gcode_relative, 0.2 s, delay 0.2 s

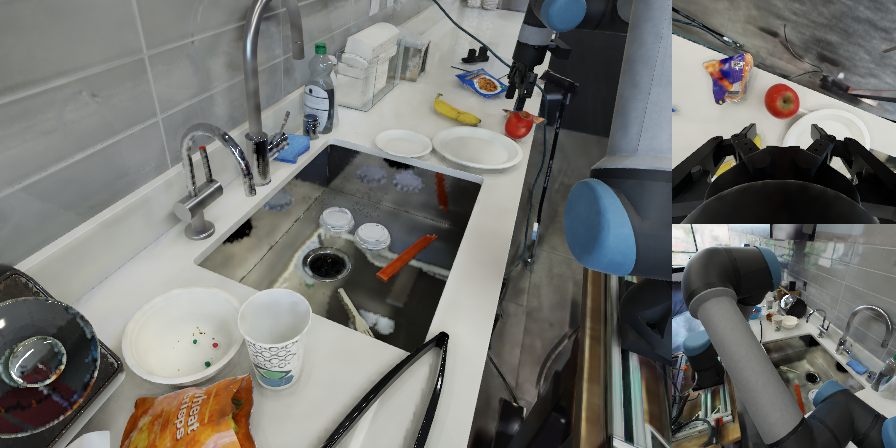R 347 -589 101, 0 0 -100, -38 92 0, 85. Camera 292 603 512, 33 -72 -61, -89 -46 5

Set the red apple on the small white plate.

G91 G1 X0.6 Y0.2 Z-0.1 A0.0 B0.0 C0.0 S85.0
